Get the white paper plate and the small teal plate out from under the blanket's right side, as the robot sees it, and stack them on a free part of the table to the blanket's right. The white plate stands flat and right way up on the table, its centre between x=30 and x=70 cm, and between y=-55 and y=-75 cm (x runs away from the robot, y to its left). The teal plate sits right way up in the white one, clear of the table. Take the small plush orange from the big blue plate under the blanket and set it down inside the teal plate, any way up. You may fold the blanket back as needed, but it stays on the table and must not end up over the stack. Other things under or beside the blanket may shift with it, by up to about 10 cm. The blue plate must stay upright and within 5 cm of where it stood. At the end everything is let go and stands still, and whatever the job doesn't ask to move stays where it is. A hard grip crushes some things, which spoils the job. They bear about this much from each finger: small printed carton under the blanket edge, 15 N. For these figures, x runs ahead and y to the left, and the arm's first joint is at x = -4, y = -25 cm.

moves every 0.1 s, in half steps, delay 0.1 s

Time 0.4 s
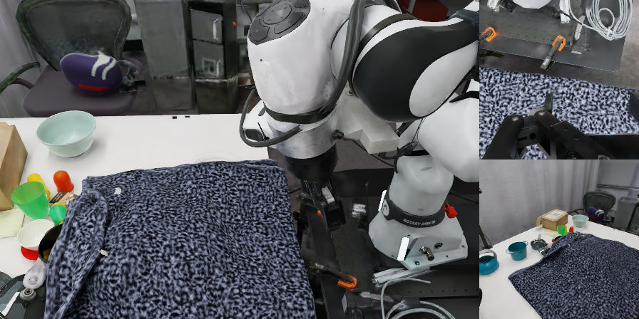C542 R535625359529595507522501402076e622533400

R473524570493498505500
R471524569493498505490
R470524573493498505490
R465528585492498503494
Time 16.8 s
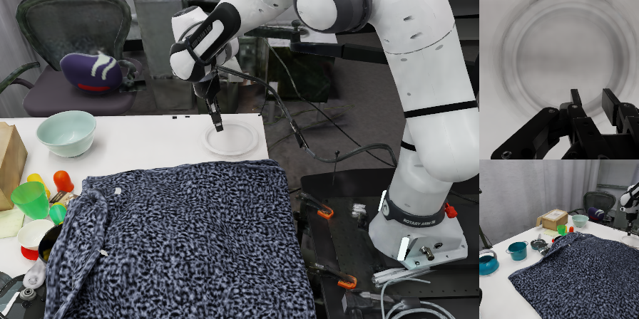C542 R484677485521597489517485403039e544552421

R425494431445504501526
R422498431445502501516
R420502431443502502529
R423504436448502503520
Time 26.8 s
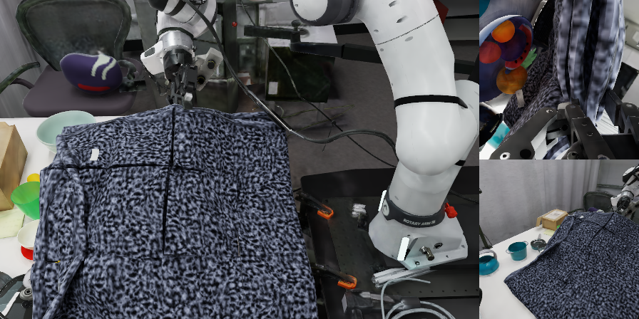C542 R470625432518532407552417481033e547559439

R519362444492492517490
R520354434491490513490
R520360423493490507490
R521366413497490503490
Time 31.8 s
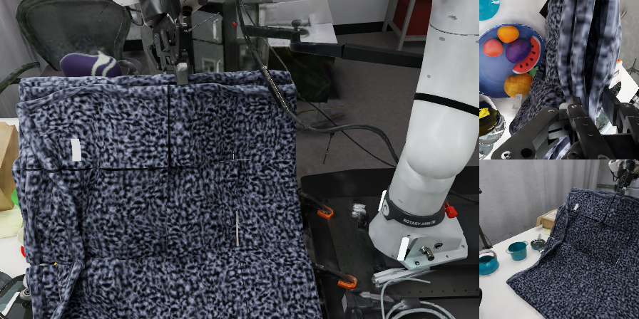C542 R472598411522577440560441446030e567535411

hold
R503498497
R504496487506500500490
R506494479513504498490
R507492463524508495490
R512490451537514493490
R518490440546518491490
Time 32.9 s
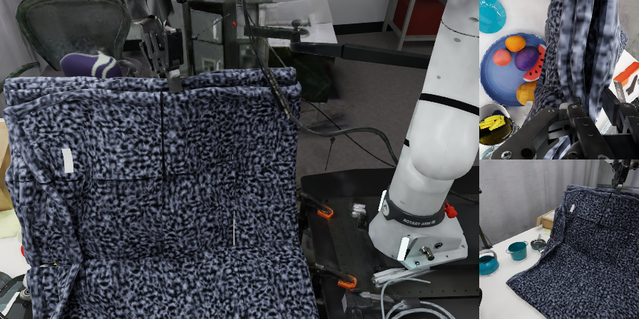C542 R472593396523590463551456426030e574532403

R532506418552528499490
R526510440543524501490
R525512441541522503490
R523512440540522504490
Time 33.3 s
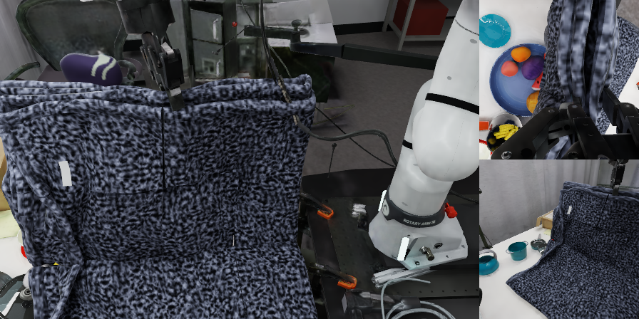C542 R475591383522596480543472414030e579531397

R520512443537522504490
R519514433540520507490
R519514430543520507490
R515514434540518507490
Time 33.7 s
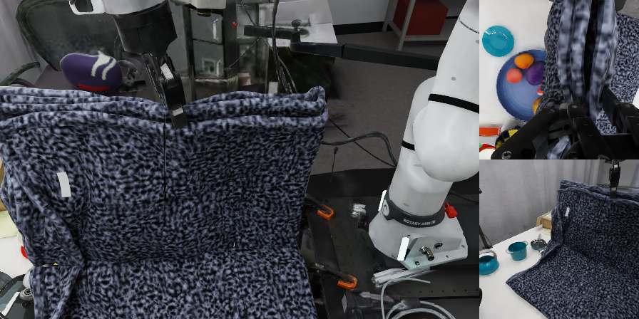C542 R478591371521598494537487408030e581530394

R513518430540516510490
R509520429540516510490
R506522432540514510490
R503524426540514510490
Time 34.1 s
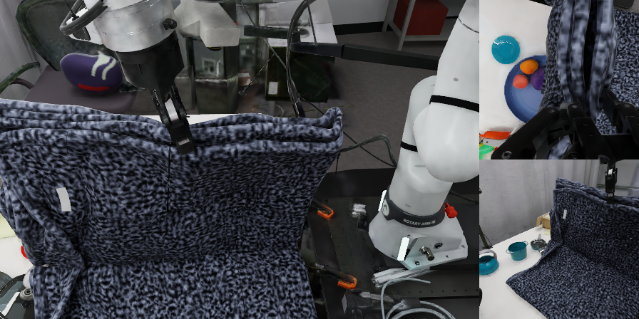C542 R482593358518598511532504405030e580531391

R500524424540512510490
R499524425539512508490
R499526425539510508490
R497528424539510508490
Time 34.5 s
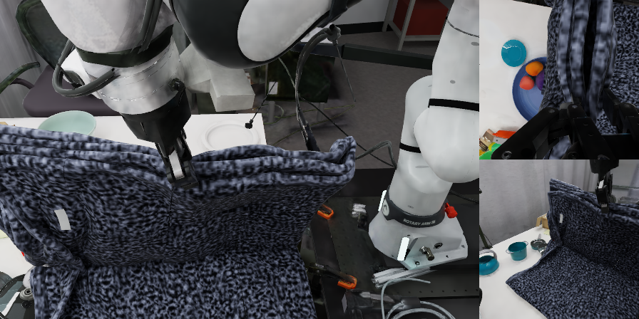C542 R484597346516595527528522407030e574533388

R497530421539510508490
R494520442530508506490
R491526442527508506490
R491530442527508506490
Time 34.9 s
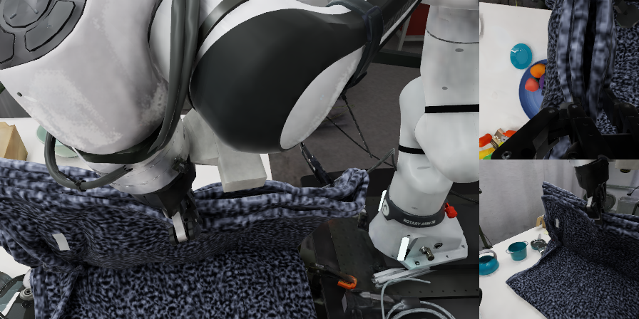C542 R485602335515590540526536410030e564537383

R492538432529506507490
R492530447524504506490
R492536444523506508490
R491540442523506508490
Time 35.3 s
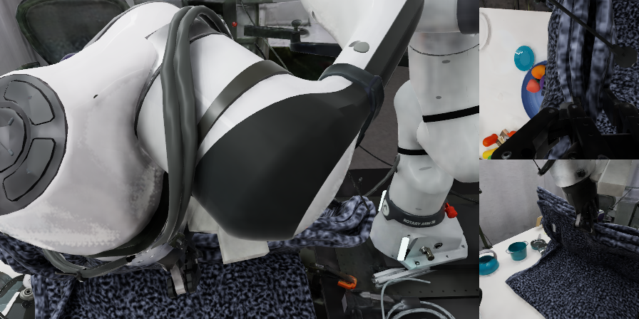C542 R486608326515586549524545414030e555543377

R491540445522506509490
R491544445520506508490
R490542449519506509490
R488538457516506509490
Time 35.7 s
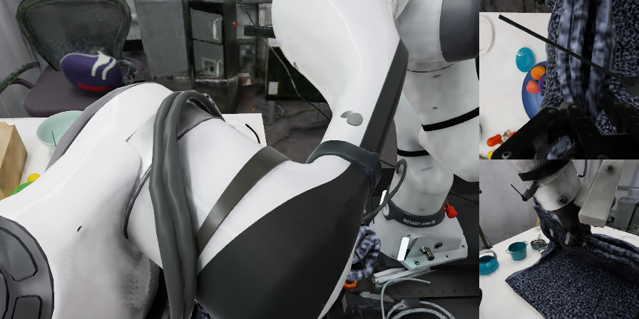C542 R486615318515581556521553418030e549550369

R489532462514504508490
R488524469512504508490
R488522475510504507490
R488518478509502508490
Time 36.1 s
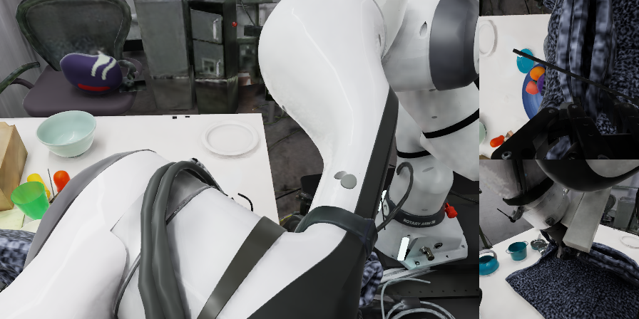C542 R486619314516579560519557420030e546556364

R489518479507502507490
R491518481507502507490
R491518481507500507490
R491518481507500507490
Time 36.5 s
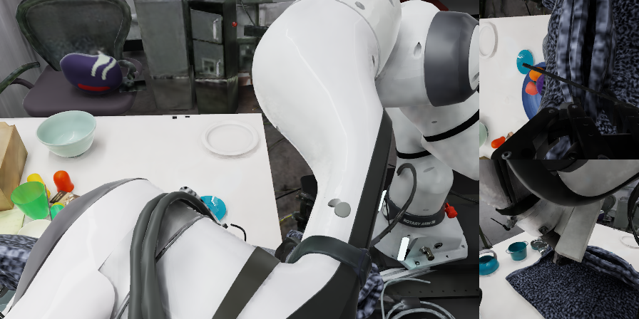C542 R485621312517577561518559421030e545560360

R491514483506500508540
R492510488506500508540
R493506490505500507540
R493502496505500507537
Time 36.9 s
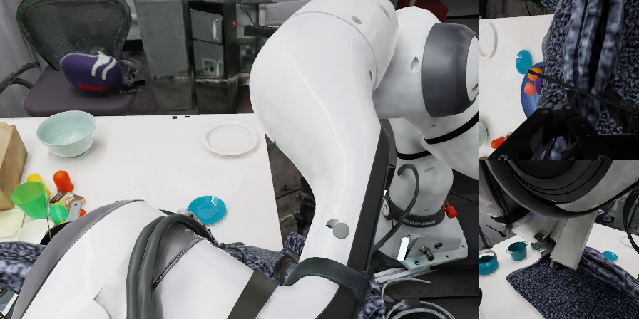C542 R485622310517577562518559421049e544562359

R493502499505500507527
R494500500506498508518
R494500500505498507509
R497500500503498506500
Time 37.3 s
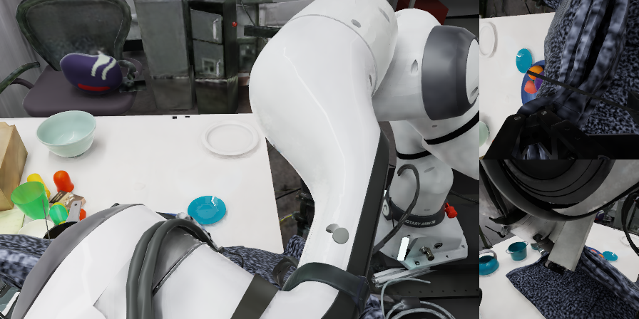C542 R485622310515577563517560422076e544562358

R500500500
hold
hold
hold
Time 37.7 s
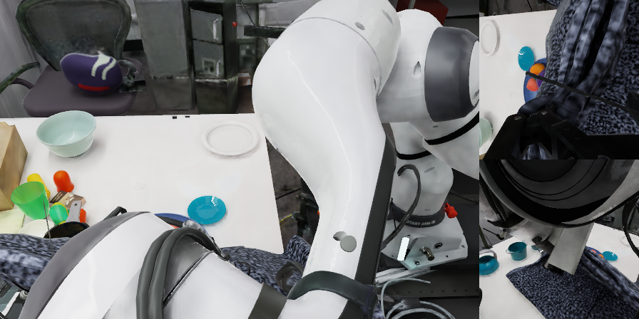C542 R484622309514576563516561423076e545562357

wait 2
R498476496
R497452489
R496418507500496500500
R497392527499492499500
R496410557497488497500
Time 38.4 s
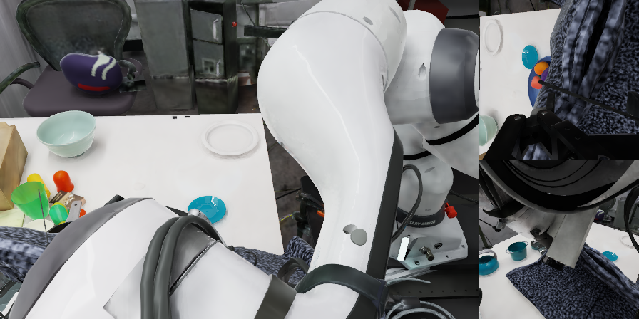C542 R484615310512576564515562423076e546560358

R497434582496486499500
R502460600496484499500
R507486586497486497500
R517506587497484497500
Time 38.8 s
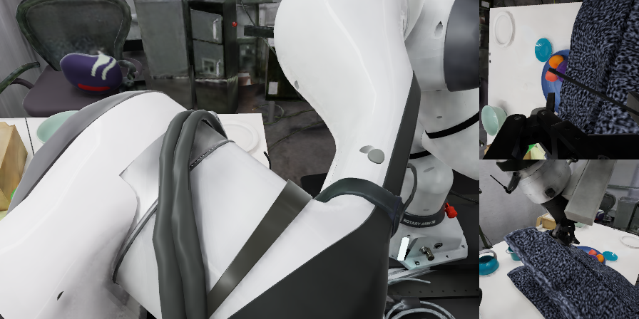C542 R481605321508577563518561423076e550552365

R522518588496482499500
R523526595496480499500
R526522581496482499500
R529528584496482499490
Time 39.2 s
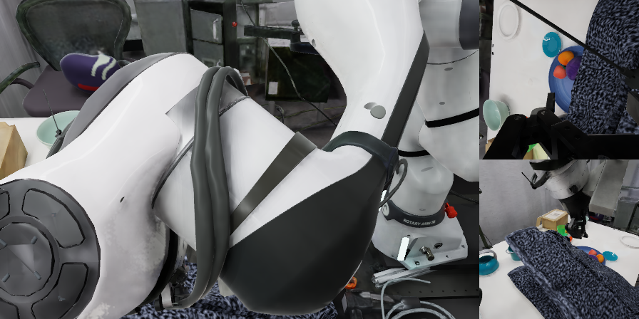C542 R480607333503578563522561424076e558543375

R529538581493480499490
R529546587493480499493
R528540573494484500500
R528544573494484500492
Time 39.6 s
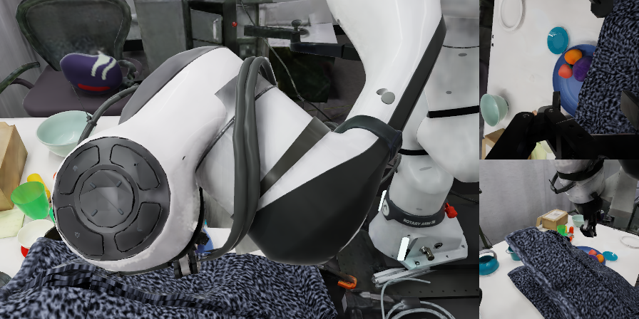C542 R481612344498579562527560425066e568536382

R527550571493482502492
R525556575492480500500
R525546564492484500500
R525546564492484500493
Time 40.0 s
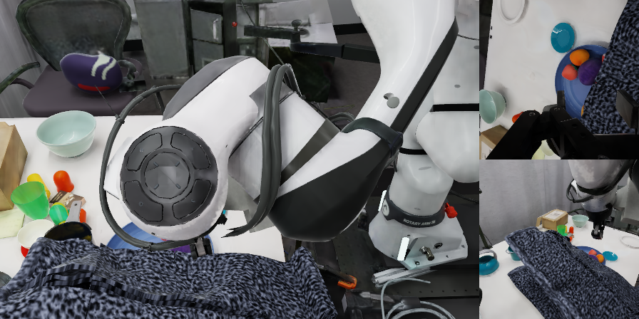C542 R482619355492579560532559426058e577532385

R525548564493484502493
R524554568493482502500
R522544556493484502500
R519544559493482502492
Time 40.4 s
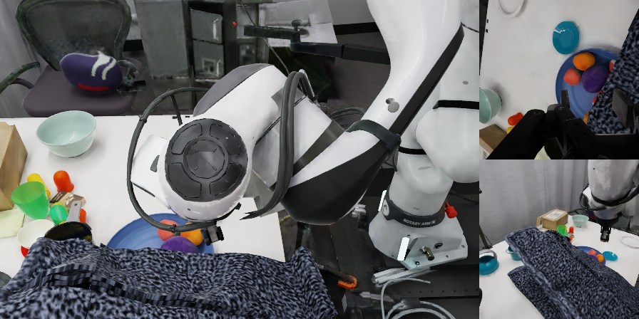C542 R484627364488581558536558427051e585530388

R516544562494482503492
R514550570493480505495
R511540559496482504500
R512540560496482504493
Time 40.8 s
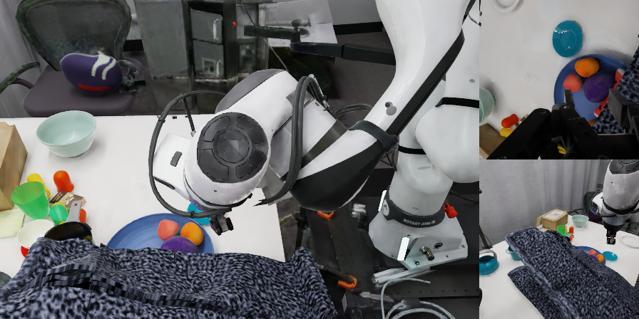C542 R486635374484582555540556428043e591529389

R511542562496480504493
R510548569496480504495
R509538558496482504500
R509538558496482504492
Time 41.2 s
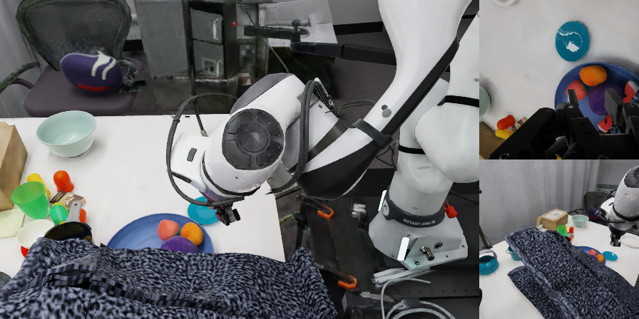C542 R487643384479583552544556429035e596529391

R508540559496482504493
R508546568496480504494
R506536555496484504500
R508542553496484504492
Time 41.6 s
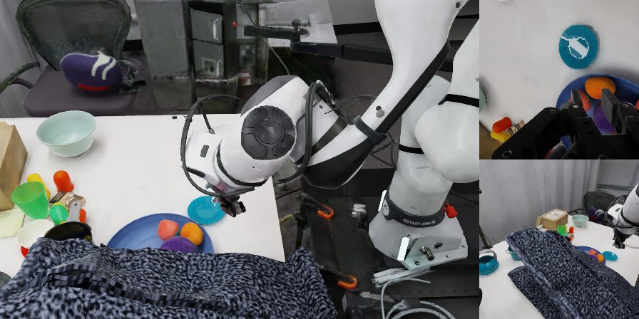C542 R488650393475583550548555432028e597529392

R505546554496482504492
R505554559496482504495
R506546546496486504500
R504558534493490505500
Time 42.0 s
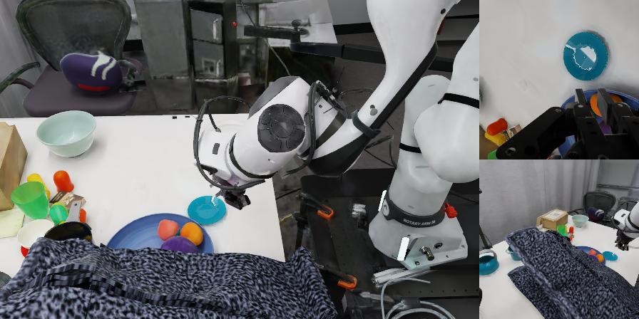C542 R489657403469583547553556436020e596529393

R499572524493490505500
R498586523493490505500
R496576516493494502500
R495580506492496500500
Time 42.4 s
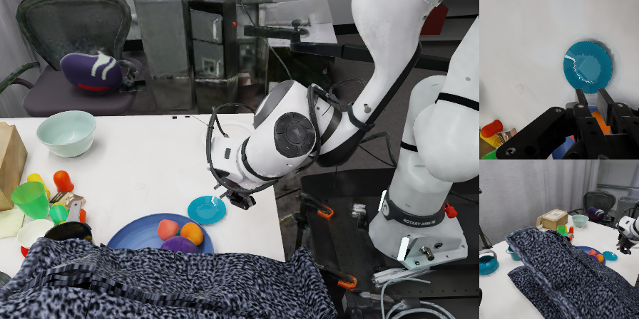C542 R491667408465582545555557439020e589529395

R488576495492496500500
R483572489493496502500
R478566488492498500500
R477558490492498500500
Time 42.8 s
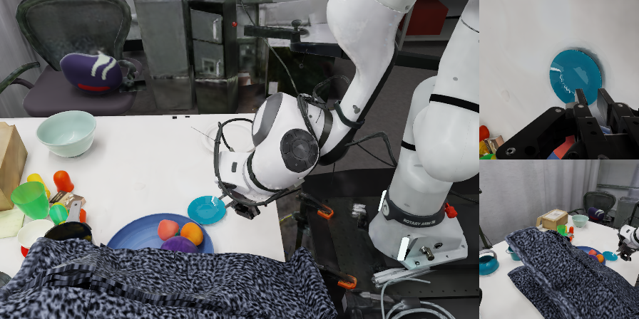C542 R492677409464583543556556440020e580531397

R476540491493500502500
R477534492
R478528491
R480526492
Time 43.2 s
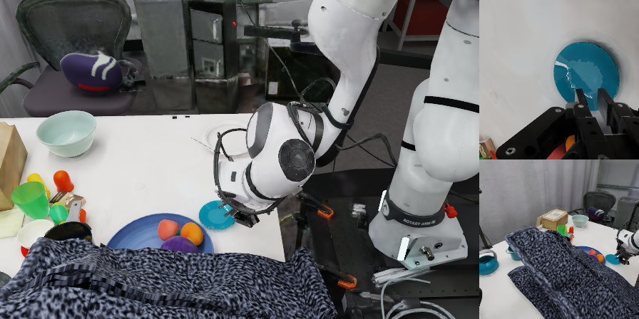C542 R492682408464583542557555439020e573532399

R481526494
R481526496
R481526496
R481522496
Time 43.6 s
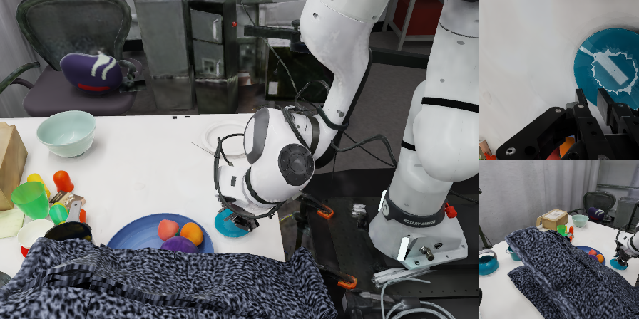C542 R492685408464584541557555439020e569533400

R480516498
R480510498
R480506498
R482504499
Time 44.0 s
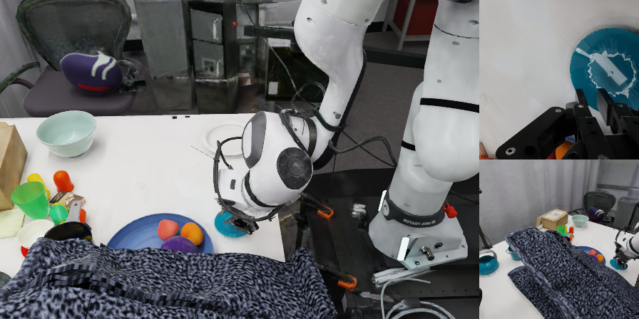C542 R492687407464584541557554438020e567534401

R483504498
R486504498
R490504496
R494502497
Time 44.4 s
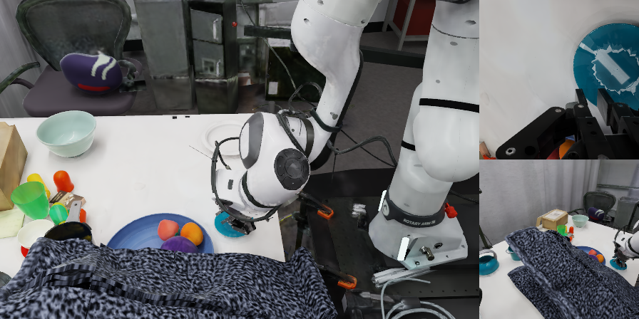C542 R490687408463584541556555438020e566535401

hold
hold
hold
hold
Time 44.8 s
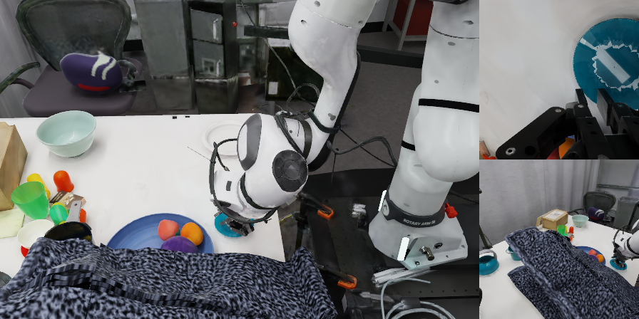C542 R489687407463584541556555438020e565535401

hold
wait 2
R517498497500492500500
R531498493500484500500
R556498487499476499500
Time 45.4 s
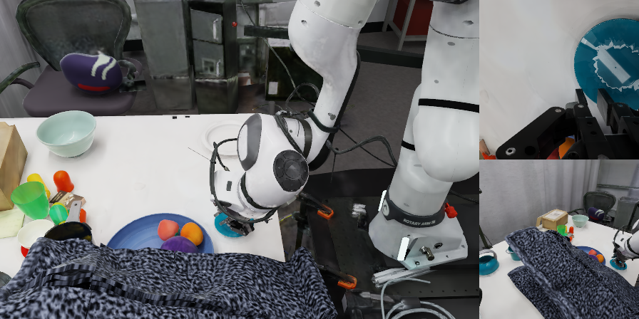C542 R489688407462583540558556441020e565535401

R573496483499472499500
R570490483497476500500
R566484485497478500500
R559482486497480500500
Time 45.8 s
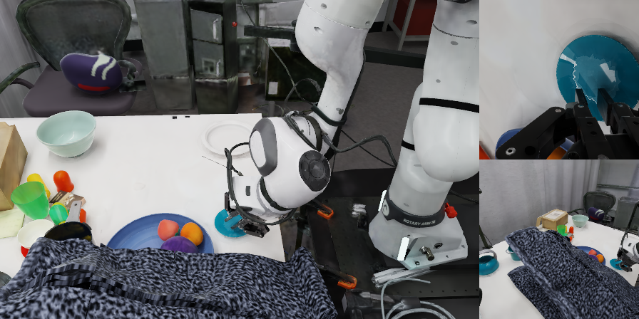C542 R497689405457583535566555449020e568534401

R553482487497484500500
R548484490497486500500
R542484490497488500500
R532484492497492500500
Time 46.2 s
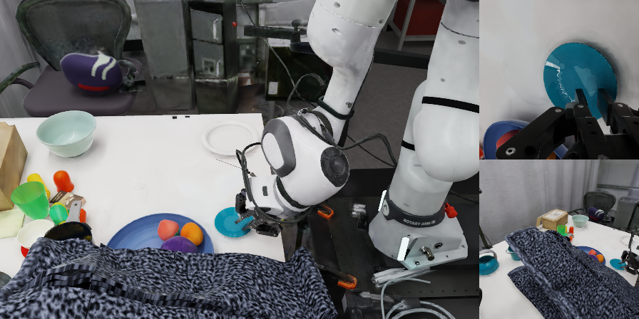C542 R503689404454583531570555455020e571533400

R529486492497494500500
R529486492497494500500
R532488492496492499500
R534488490496492499500
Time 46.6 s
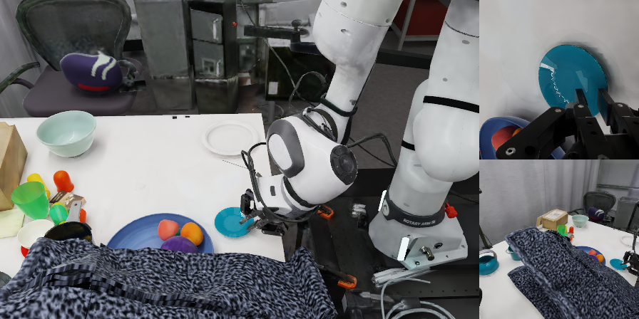C542 R505689404453583530572556458020e573532399

R529486492497494500500
R522486493
R518486495
R515486495
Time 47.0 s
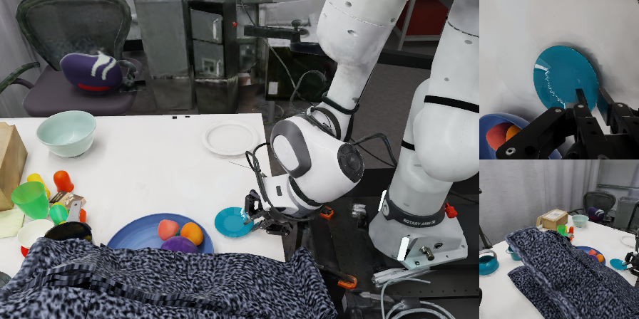C542 R507689403452583528573556460020e575532399

R514488494
R514488494
R513490495
R508490497
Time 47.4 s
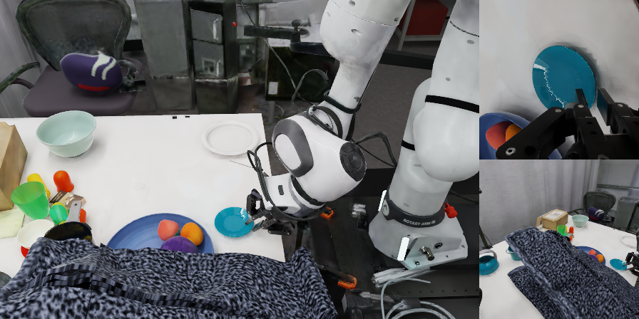C542 R508688403452583528573555459020e576531398

R504494498
hold
hold
hold
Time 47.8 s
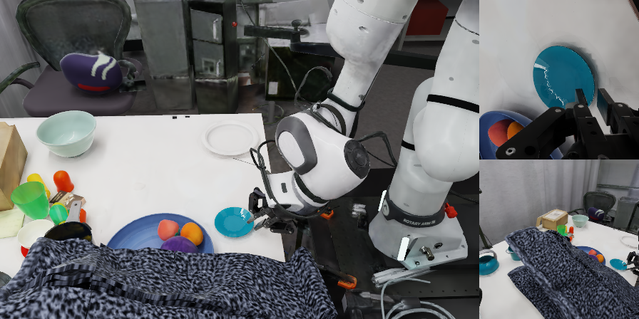C542 R509687403452583527573555459020e579531398

R499504499
R499504499
R499504499
R499504499
R499504499
R499504501
R499504501
R497504500
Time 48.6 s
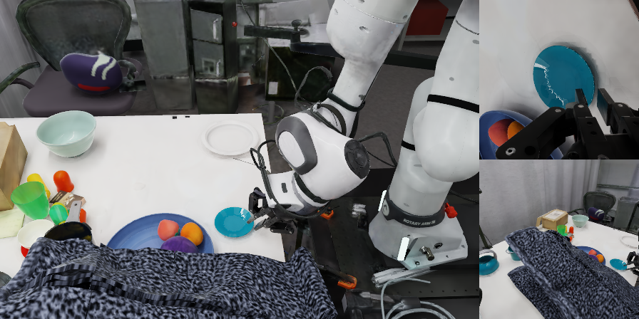C542 R509687403452583527572555459020e579531398

R499504499
R499504499
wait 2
R496500499
R494500500
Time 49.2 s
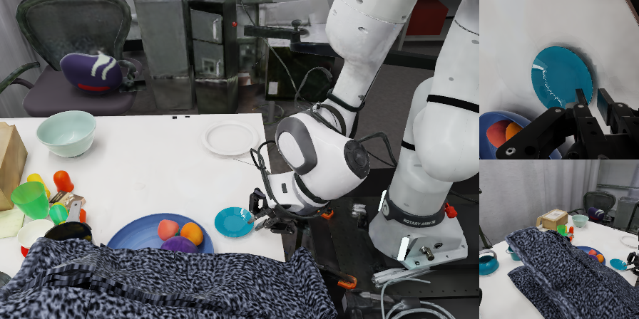C542 R509687402452584527573555459020e578531398

hold
hold
hold
hold
